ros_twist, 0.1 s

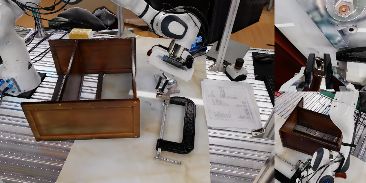R 634 38 54, -33 -51 -79, 94 -18 -28, 17. Camera 695 -801 782, -14 73 -67, 98 19 0

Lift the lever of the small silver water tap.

twist: {linear: {x: 0.000, y: 0.000, z: 0.000}, angular: {x: 0.00, y: 0.00, z: 0.00}}
gripper: {position: 0.012}
